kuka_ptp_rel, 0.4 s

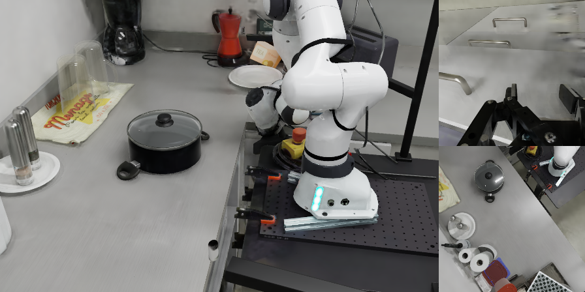R joints -72 53 -2 -116 -104 154 125, 110 -497 -103, -34 -37 -86, 94 -15 -31, 58. Camera 91 1143 947, 14 -84 -53, -99 -16 0

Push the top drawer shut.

PTP_REL {A1 1.04, A2 2.31, A3 -0.30, A4 2.07, A5 -3.43, A6 -2.68, A7 5.26}
GRIP(58.5)
